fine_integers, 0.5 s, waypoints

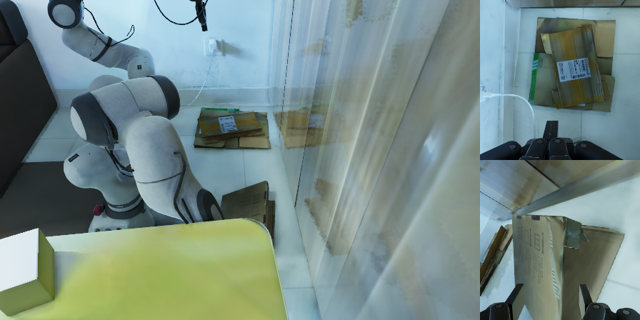R 366 -444 98, 38 82 -43, 37 -56 -74, 56. L 268 364 489, 14 0 -99, 0 -100 0, 1. Camera 340 -1027 985, 4 75 -66, 100 -5 0
36600,-44366,9758,-20651,-1803,-6541,5637,26811,36429,48851,-31328,-4,-2250,61

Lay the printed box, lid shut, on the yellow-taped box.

39418,-38593,6894,-20664,-1807,-6540,5625,26812,36429,48851,-31328,-4,-2250,21
